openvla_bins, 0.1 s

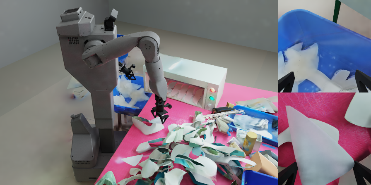R 150 201 1816, 0 83 56, 59 45 -67, 84. L -53 -159 2482, 71 49 51, 19 55 -81, 90. Base. Camera 1315, 0 -83 -56

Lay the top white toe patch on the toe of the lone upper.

129 129 129 129 129 128 228 128 127 127 128 127 128 253 128 128 128
